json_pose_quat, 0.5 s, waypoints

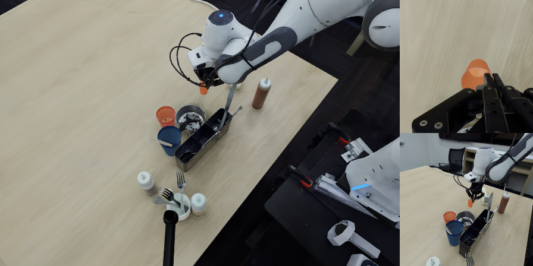R 649 125 83, 10 2 -100, -92 -37 -10, 5. Camera 211 593 921, 32 -32 -89, -69 -72 0
{"arm": {"position": [0.649, 0.125, 0.083], "rotation": [0.036, -0.827, 0.560, -0.034], "gripper": 0.005}}

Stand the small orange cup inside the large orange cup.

{"arm": {"position": [0.652, 0.315, 0.183], "rotation": [0.033, -0.826, 0.563, -0.026], "gripper": 0.000}}
